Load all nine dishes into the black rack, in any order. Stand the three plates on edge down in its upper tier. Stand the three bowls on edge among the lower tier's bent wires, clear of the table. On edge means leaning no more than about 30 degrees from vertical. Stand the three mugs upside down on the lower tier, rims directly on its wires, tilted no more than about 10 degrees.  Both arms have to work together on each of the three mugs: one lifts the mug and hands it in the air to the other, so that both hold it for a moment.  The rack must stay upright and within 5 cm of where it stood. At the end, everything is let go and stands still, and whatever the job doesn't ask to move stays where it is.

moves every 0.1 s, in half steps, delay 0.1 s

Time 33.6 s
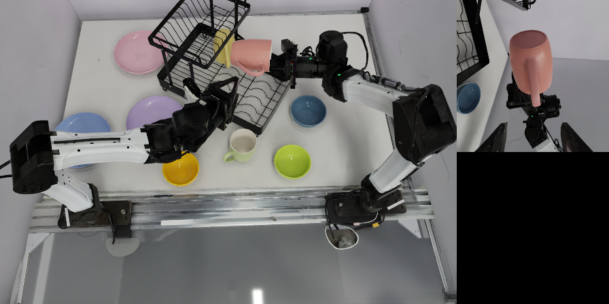C567 R516688393402513512490403523005 L502675369555512583505401511055

R480436488530490524496 L514450503505500483500
R486438489528492522496 L512448502505500483500
R492442490529494518496 L508452500505500483500
R498442491528494515496 L508454500505500485500
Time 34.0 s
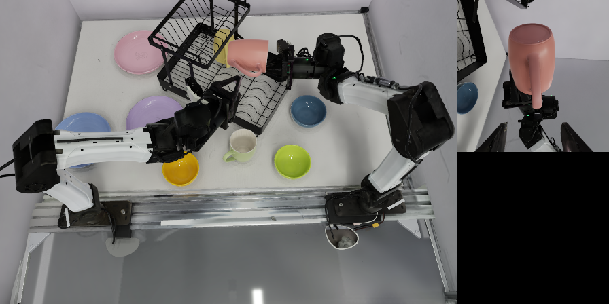C567 R513687393401509510494403522005 L503674370555511583505401511055

R498444491528494515496 L506454499505500485500
R498446491528494515496 L506454499505500485500
R497446493528496514496 L506458499503500486500
R499450494526496513496 L504472499502500490500
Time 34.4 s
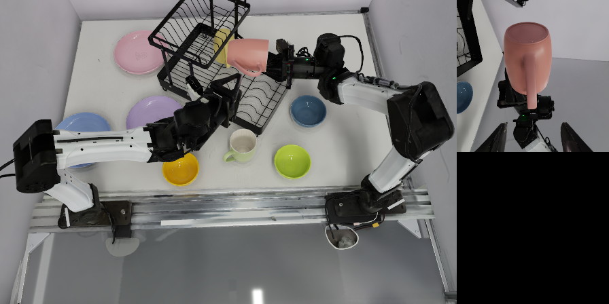C567 R513686392401507509495402519005 L504670370555508583500400509055

R499456496522498510496 L502486498
R498462498520498510496
R500468498517500507496
R500474500513500505496
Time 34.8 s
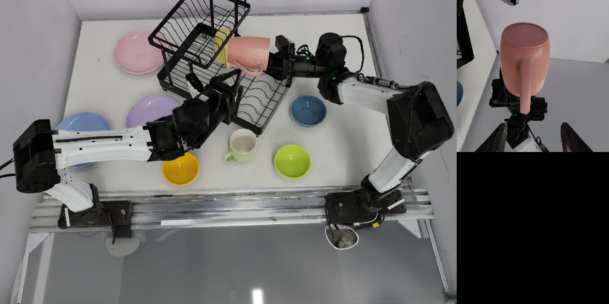C567 R513683392400503508498401513005 L504668370555506583497400509055

R500482500507502503496
R502488502
R502488502
R502492502
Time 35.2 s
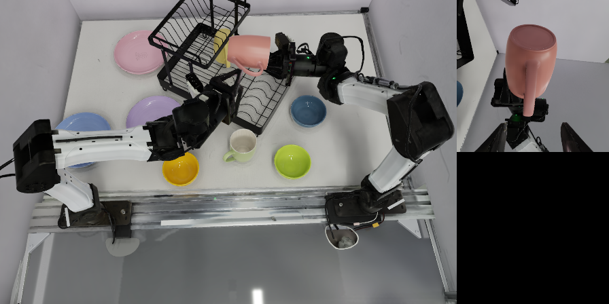C567 R513682392400501508500401510005 L504668370555506583497400509055

R502492502
R502496502
hold
R499502504
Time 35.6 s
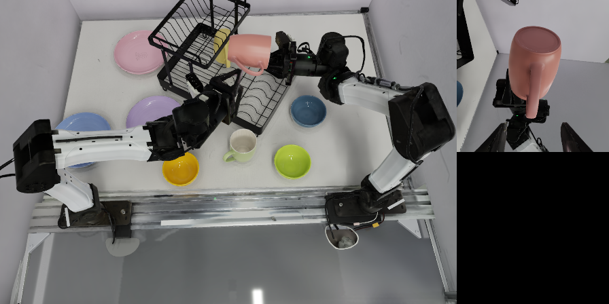C567 R513680391400500508500400509005 L504668370555506583497400509055

R499502504
R499502504
R499502504
R499502504
R499502504
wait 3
L507500503503498507500
L517500509504496513500
